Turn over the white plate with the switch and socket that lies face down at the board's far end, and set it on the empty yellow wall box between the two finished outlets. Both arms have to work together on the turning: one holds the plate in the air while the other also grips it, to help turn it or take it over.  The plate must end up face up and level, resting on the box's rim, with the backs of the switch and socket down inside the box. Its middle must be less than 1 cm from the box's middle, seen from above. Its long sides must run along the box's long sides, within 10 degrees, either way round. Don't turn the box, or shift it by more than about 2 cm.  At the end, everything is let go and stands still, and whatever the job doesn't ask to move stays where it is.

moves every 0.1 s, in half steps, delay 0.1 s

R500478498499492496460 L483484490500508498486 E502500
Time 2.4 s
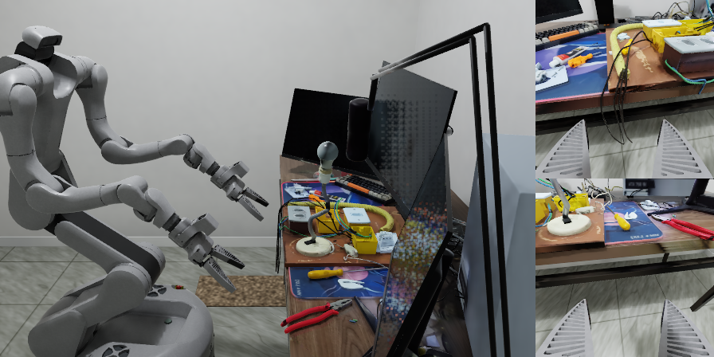C520 R478695567574567489485500401118e336633598 L497691680576565490486501401119e354632711 E500530

R499456496499484494460 L465470480499516496486
R497442492499478492460 L440454472499526494493
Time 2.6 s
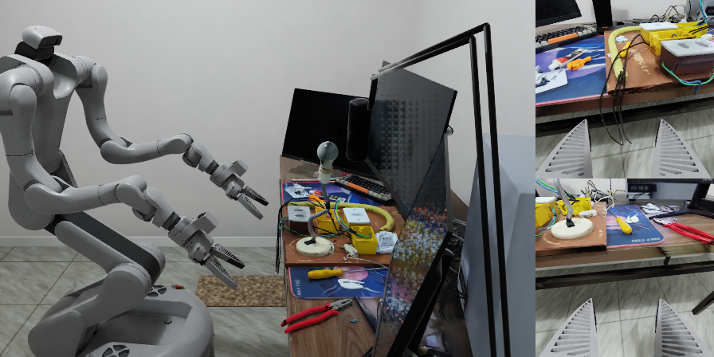C520 R479690567576565493490501400074e335633594 L495687678576563486481501402103e351632714 E500530

R495436491499476490464 L423444466497532492500
R494434485499476490472 L408434462497538492500
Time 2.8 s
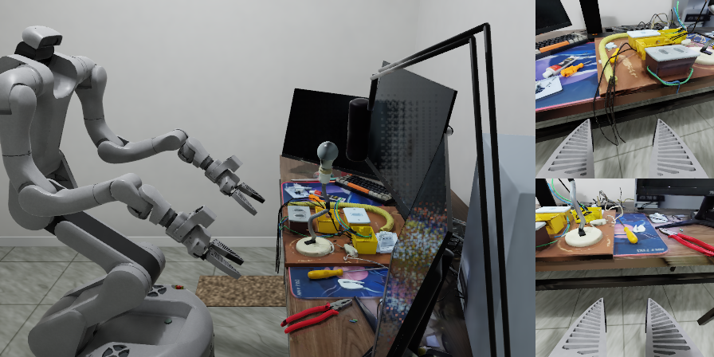C520 R479683567579562500499501400045e333634588 L488680674576560477470501405103e346632720 E500530

R494434485499476490494 L400430459497542492500
R496432484499476490500 L398426461497544490500
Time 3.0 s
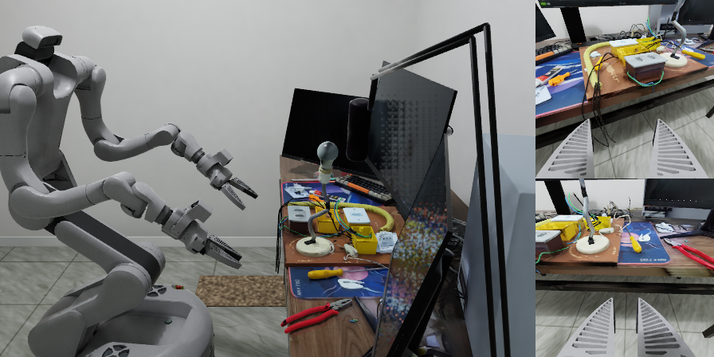C520 R479678567580560505506501400036e332634583 L481675670574558467460500408103e341631726 E500530

R498430486499476490500 L398424459497544490500
R498428488499476490500 L399422455495544491500
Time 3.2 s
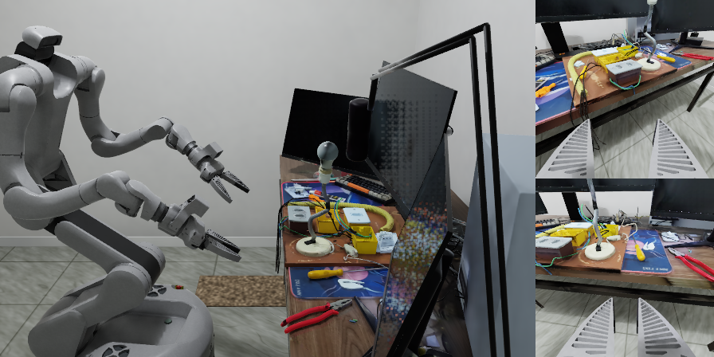C520 R478672566581557512514501401037e331633577 L471667666570555455446500416103e336628734 E500530

R500426488501474490500 L399422453493544491500
R502424488500474488500 L399424455493544493500
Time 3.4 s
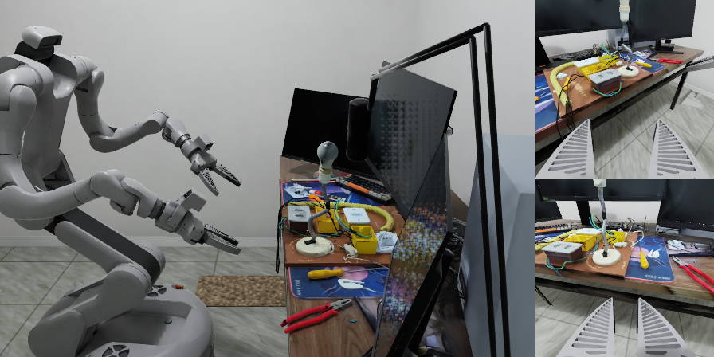C520 R477665566581555520523501403037e330632570 L462658661565551443434500425103e331624742 E500530

R502426484500476488500 L399424453493544493500
R500438488501480490500 L412430457493538495500
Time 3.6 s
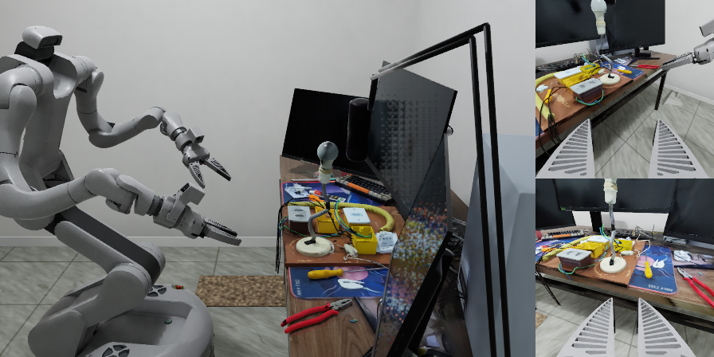C520 R477656565581551530534500406037e331629563 L449648655554547430421500439103e328619748 E500530

R502446488501482492500 L420438462493534495500
R503468494501490496500 L440454472496526497500
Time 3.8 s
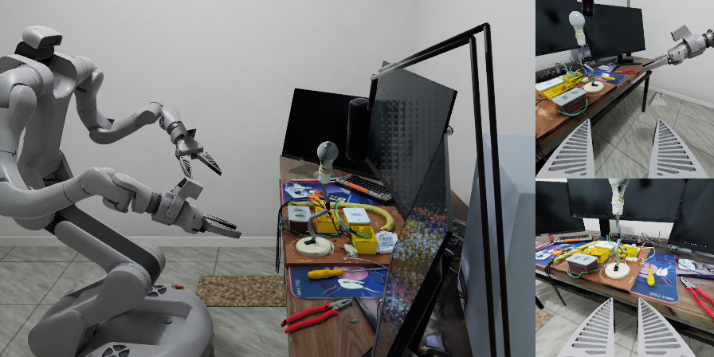C520 R477652564580549534539500408037e332628560 L443643652548545424416500446103e327617751 E500530

R503484494 L453466478496520499500
R502494500 L474480489498510498500
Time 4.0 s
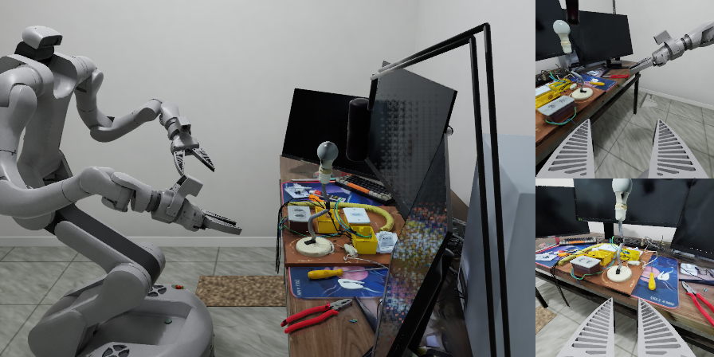C520 R477650563580548536541500409037e332627558 L438639649542543420411500454103e327615752 E500530

R500496500 L492492497
R500496500 L496498499
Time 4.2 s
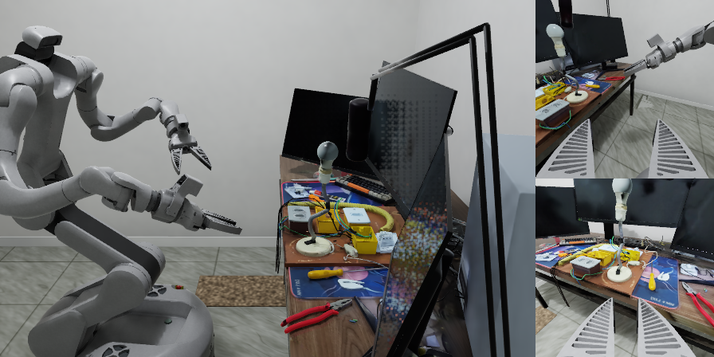C520 R478650563580548536541500409037e333627558 L436637648540542419410500456103e327615753 E500530

hold
hold
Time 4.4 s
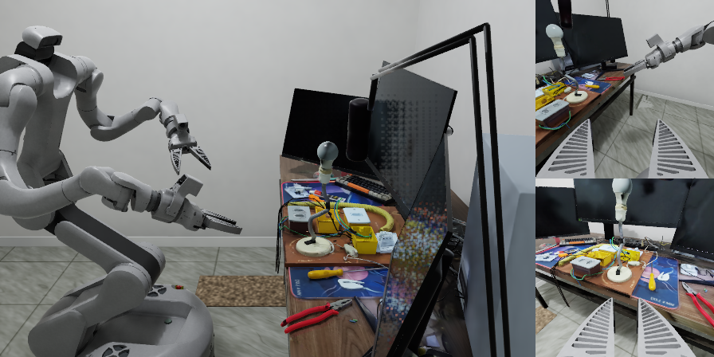C520 R478650563580548536541500409037e333627558 L436637648540542419410500456103e327615753 E500530

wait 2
B505501500
B510502500
B515503500
B518504500
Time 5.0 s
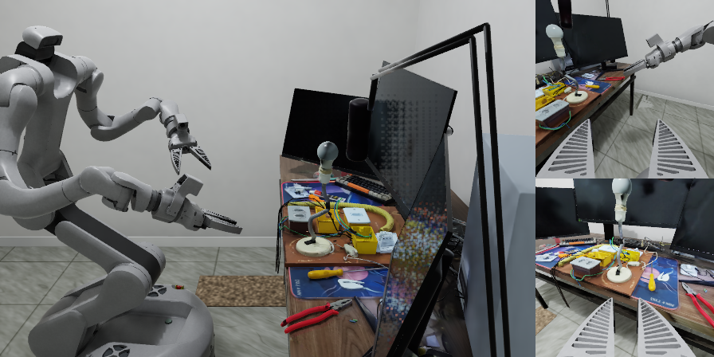C520 R478649563580548536541500409037e333627557 L436637648540542419410500456103e328615753 E500530

B520505500
B521506500
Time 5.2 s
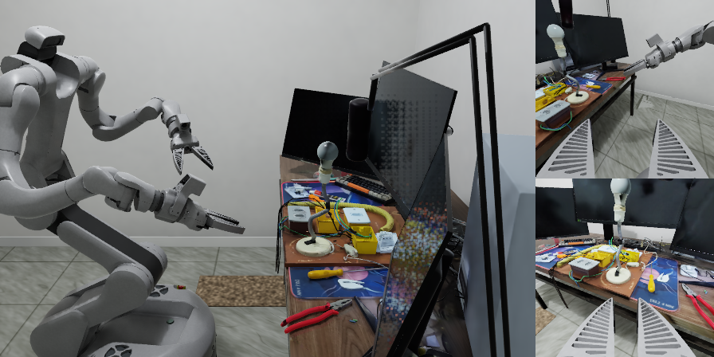C520 R481649563580548536541500409037e336627557 L439637648540542419410500456103e330615753 E500530

B521506500
B522506500
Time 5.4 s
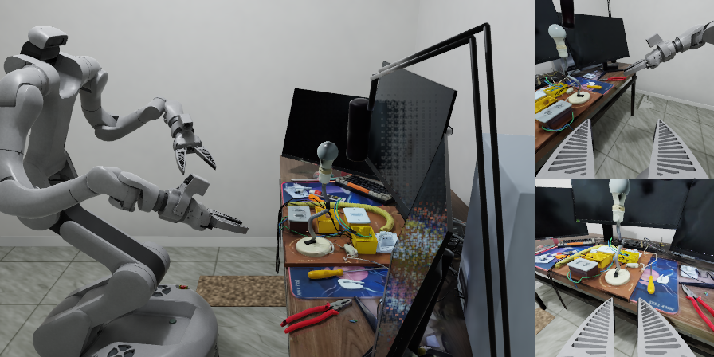C520 R483649563580548536541500409037e338627558 L441637648540542419410500456103e333615753 E500530

B522506500
B522506500
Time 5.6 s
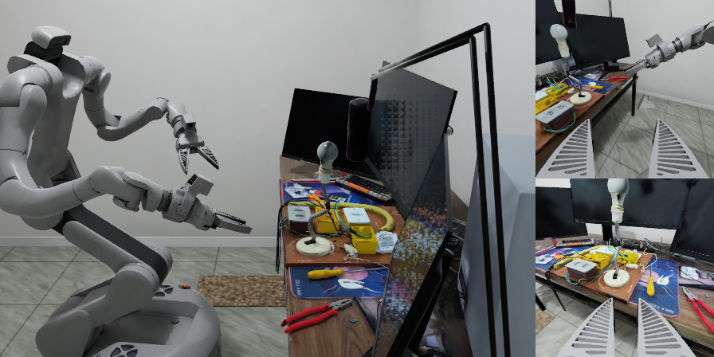C520 R486649564580548536541500409037e341627558 L444637649540542419410500456103e335615753 E500530

B521506500
B521506500
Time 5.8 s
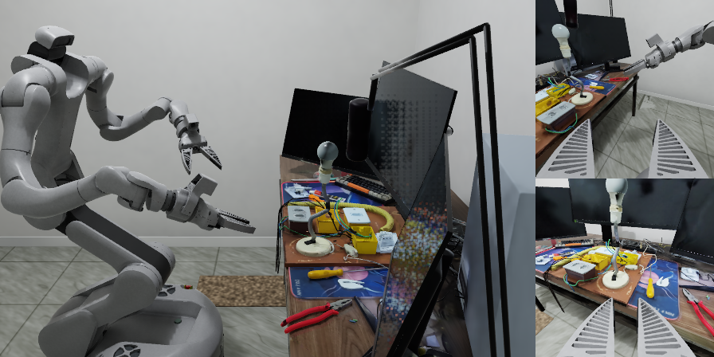C520 R488649564580548536541500409037e343627558 L446637649540542419410500456103e337615754 E500530

B521506500
B521506500
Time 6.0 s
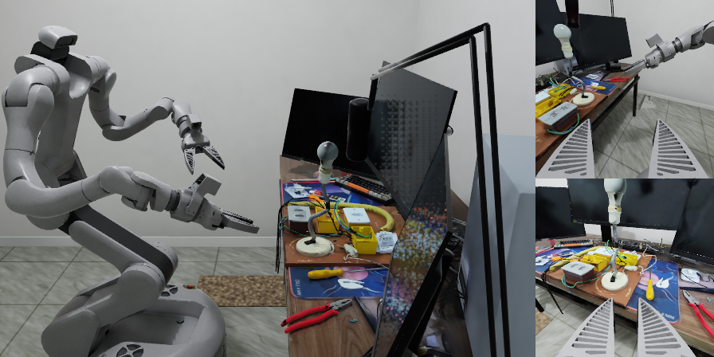C520 R490649564580548536541500409037e345627558 L448637649540542419410500456103e340615754 E500530

B521507500
B521507500
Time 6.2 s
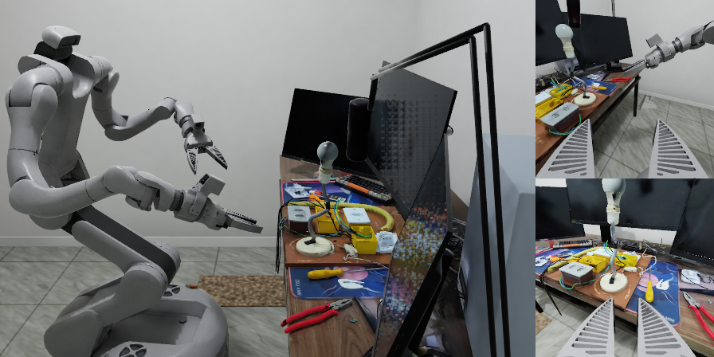C520 R493649564580548536541500409037e348627559 L451637649540542419410500456103e343615754 E500530

B522507500
B522506500
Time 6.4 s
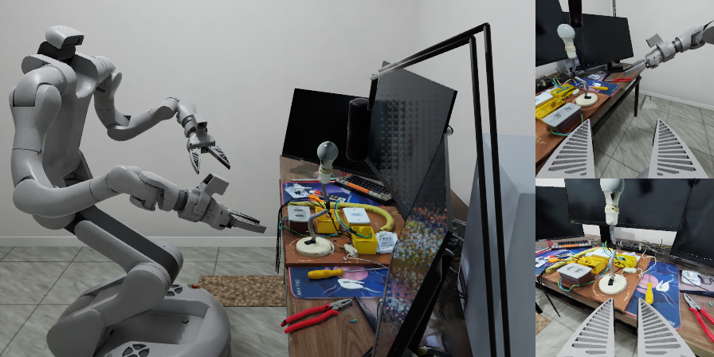C520 R496649565580548536541500409037e351627559 L454637650540542419410500456103e345615754 E500530

B522506500
B522506500
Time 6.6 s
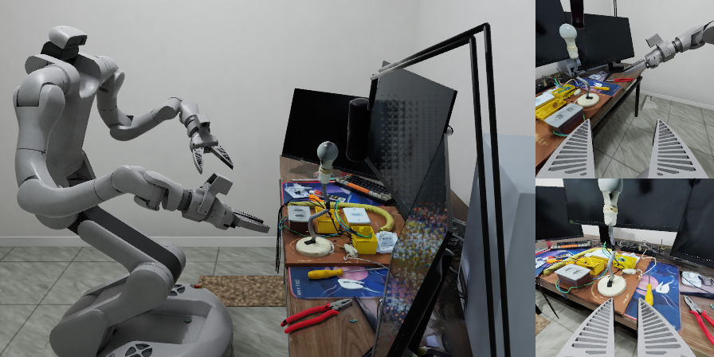C520 R498649565580548536541500409037e353627559 L456637650540542419410500456103e347615755 E500530

B521506500
B521506500
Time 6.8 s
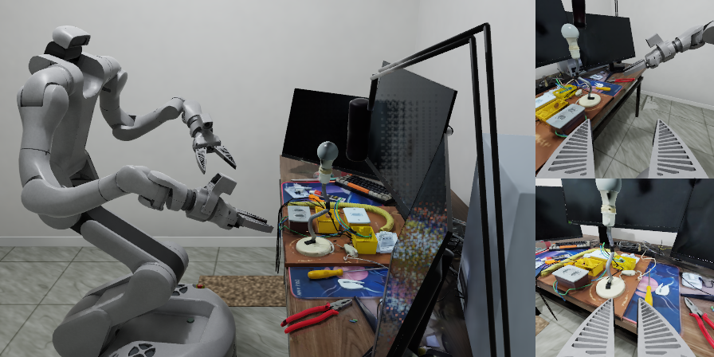C520 R500649565580548536541500409037e355627559 L458637650540542419410500456103e350615755 E500530

B521506500
B521506500
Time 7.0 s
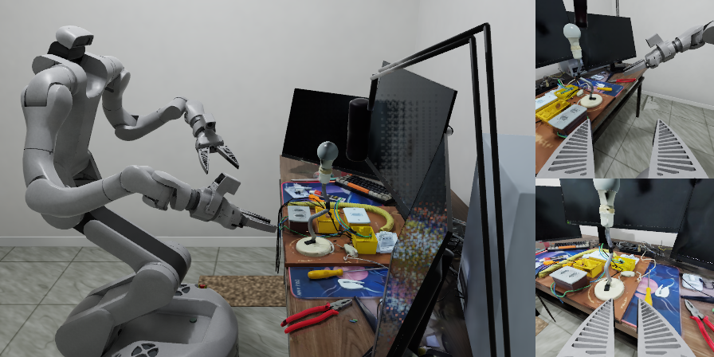C520 R503649565580548536541500409037e358627560 L461637650540542419410500456103e352615755 E500530

B521506500
B521506500
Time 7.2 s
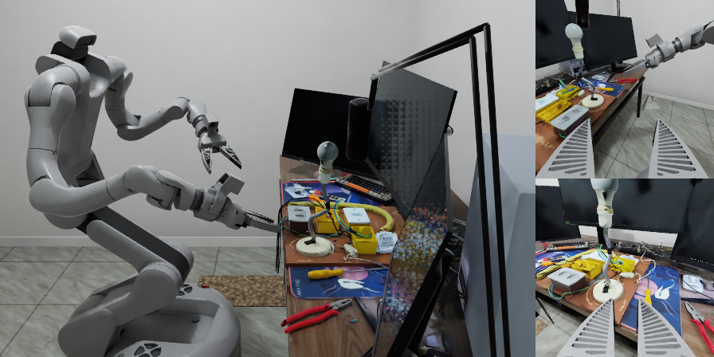C520 R506649566580548536541500409037e361627560 L464637651540542419410500456103e355615755 E500530

B522506500
B522506500
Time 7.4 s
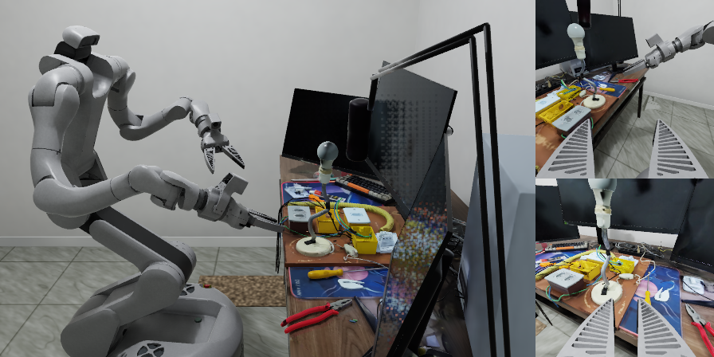C520 R508649566580548536541500409037e363627560 L466637651540542419410500456103e357615756 E500530

B522506500
B522506500
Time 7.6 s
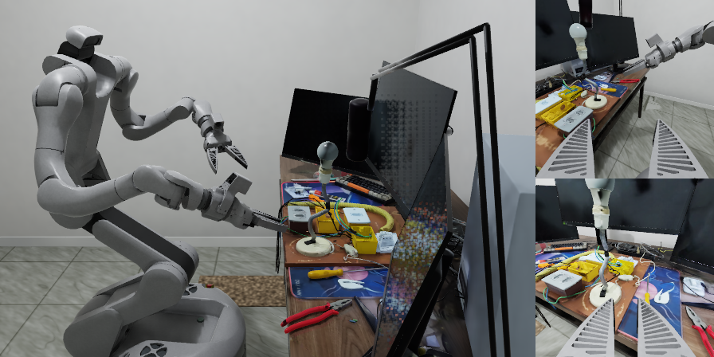C520 R510649566580548536541500409037e365627560 L468637651540542419410500456103e360615756 E500530

B521506500
B521506500
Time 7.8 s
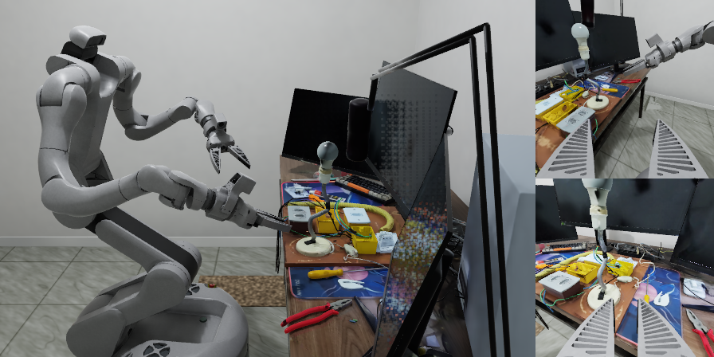C520 R513649566580548536541500409037e368627560 L471637651540542419410500456103e362615756 E500530

B521506500
B521507500
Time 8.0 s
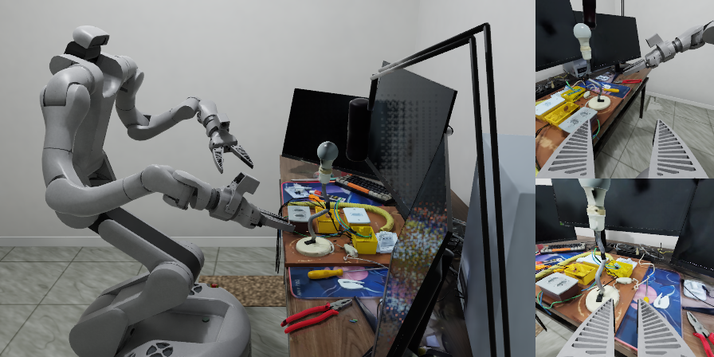C520 R516649566580548536541500409037e371627561 L473637651540542419410500456103e365615756 E500530

B521507500
B521507500
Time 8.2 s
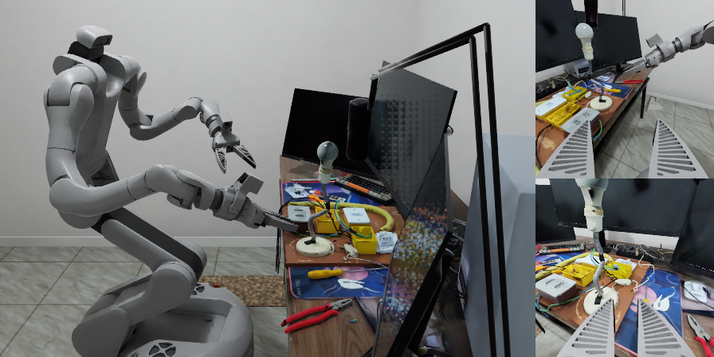C520 R518649567580548536541500409037e373627561 L476637652540542419410500456103e367615756 E500530

B521506500
B522506500
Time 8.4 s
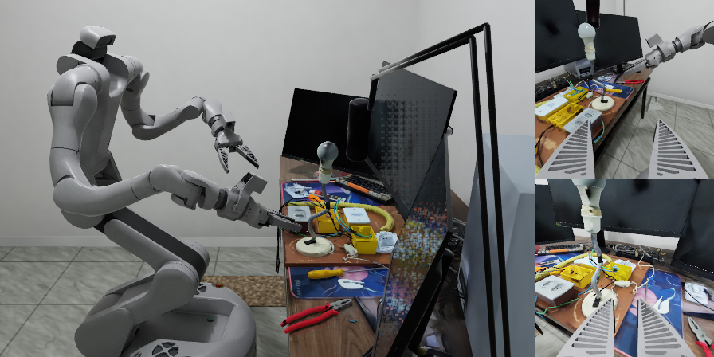C520 R521649567580548536541500409037e376627561 L479637652540542419410500456103e370615757 E500530

B522506500
B522506500
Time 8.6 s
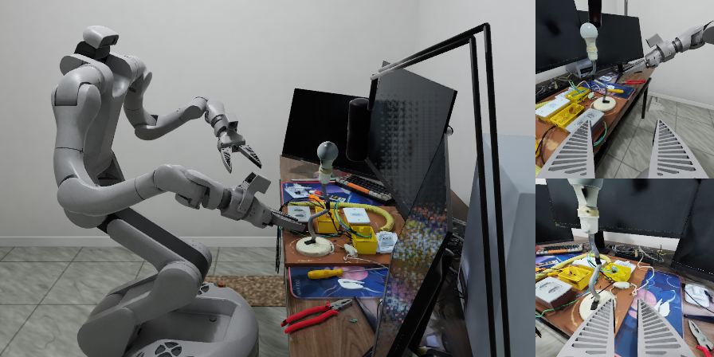C520 R524649567580548536541500409037e379627562 L482637652540542419410500456103e373615757 E500530

B522506500
B521506500
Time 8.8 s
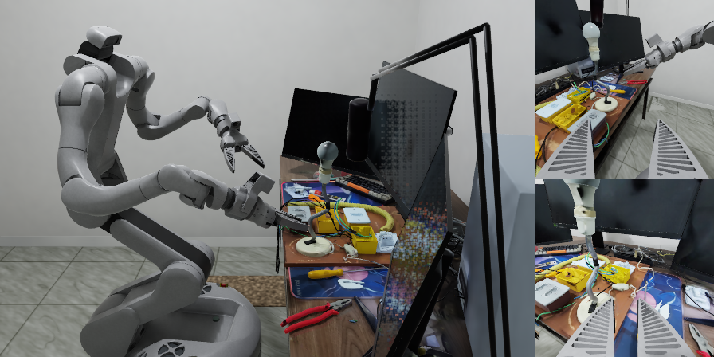C520 R526649567580548536541500409037e381627562 L484637652540542419410500456103e375615757 E500530

B521506500
B521506500
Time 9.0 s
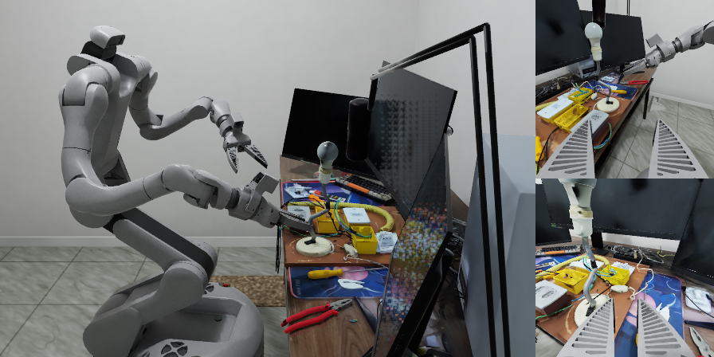C520 R529649568580548536541500409037e384627562 L487637653540542419410500456103e378615758 E500530

B521506500
B521506500
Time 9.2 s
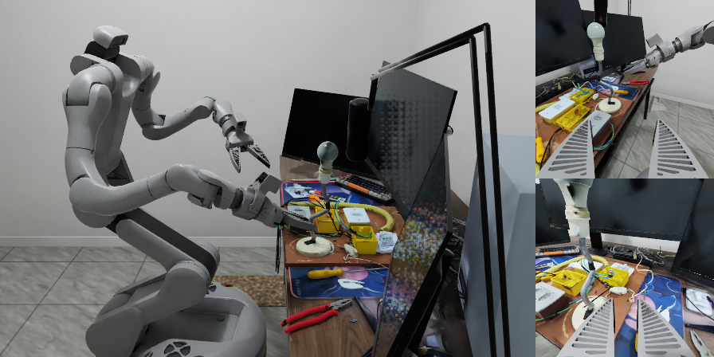C520 R531649568580548536541500409037e386627562 L489637653540542419410500456103e380615758 E500530

B521506500
B522506500
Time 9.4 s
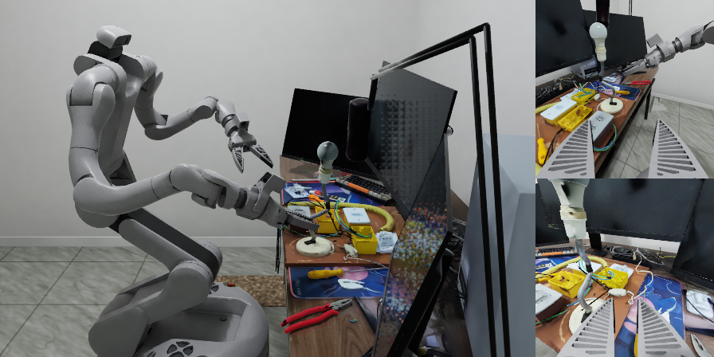C520 R534649568580548536541500409037e389627562 L492637653540542419410500456104e383615758 E500530

B522506500
B522506500
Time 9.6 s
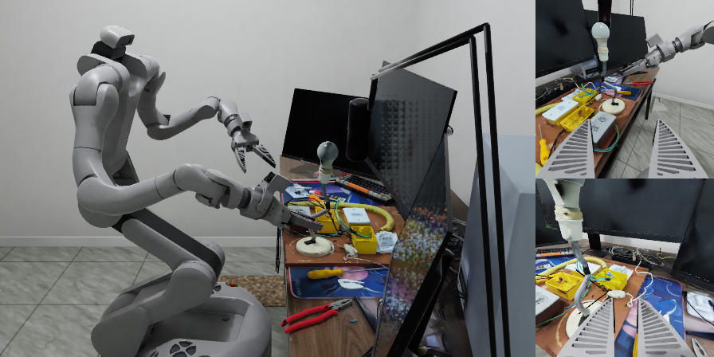C520 R536649568580548536541500409037e391627563 L494637653540542419410500456104e386615758 E500530

B522506500
B521507500
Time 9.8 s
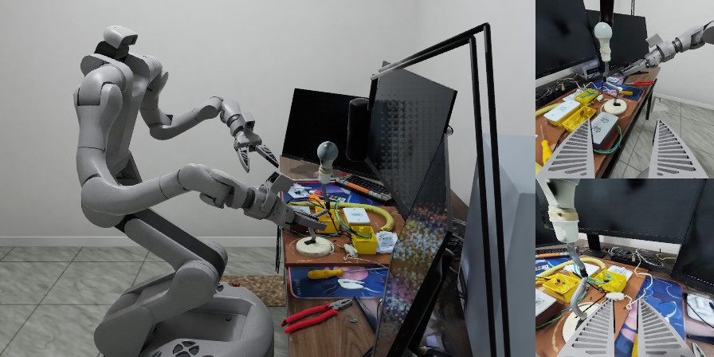C520 R538649568580548536541500409037e393627563 L496637654540542419410500456104e388615758 E500530

B521507500
B521507500
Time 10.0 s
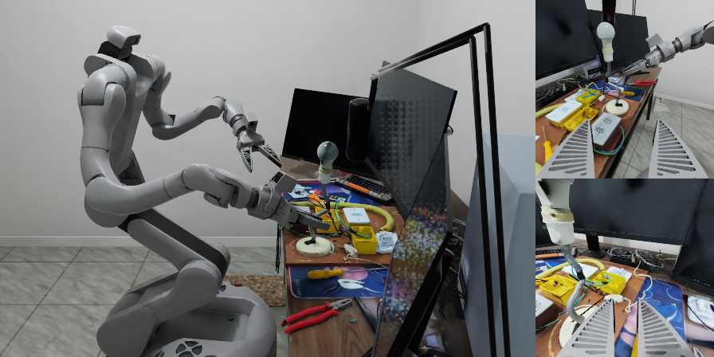C520 R541649569580548536541500409037e396627563 L499637654540542419410500456104e390615759 E500530

B521506500
B521506500
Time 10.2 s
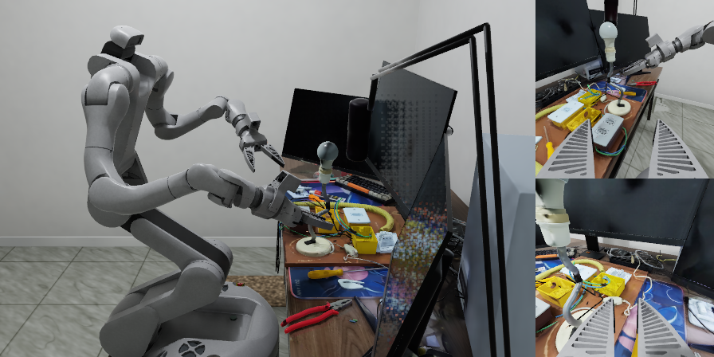C520 R544649569580548536541500409037e399627563 L502637654540542419410500456104e393615759 E500530

B522506500
B522506500
